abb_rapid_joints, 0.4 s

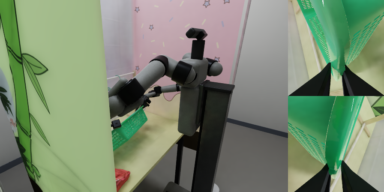R joints -10 45 -30 -107 -29 -33 -48, 402 -18 187, 7 77 -63, 59 48 65, 14. L joints -19 79 -42 -85 -26 -57 -11, 344 316 184, 25 -69 -68, -72 33 -61, 16. Camera -285 817 703, 56 -75 -34, -80 -60 0
T_ROB_R: MoveAbsJ [-9.9,45.4,-30.5,-106.9,-29.2,-33.1,-47.8], vmax, fine, tool0;
T_ROB_R: g_MoveTo 14.4;
T_ROB_L: MoveAbsJ [-19.1,79.4,-41.8,-85.4,-26.0,-56.7,-11.3], vmax, fine, tool0;
T_ROB_L: g_MoveTo 15.6;

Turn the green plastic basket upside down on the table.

T_ROB_R: MoveAbsJ [-11.8,45.7,-32.1,-100.1,-3.7,-24.8,-56.5], vmax, fine, tool0;
T_ROB_R: g_MoveTo 9.4;
T_ROB_L: MoveAbsJ [-18.8,71.1,-44.1,-72.4,17.9,-60.1,-45.8], vmax, fine, tool0;
T_ROB_L: g_MoveTo 8.8;
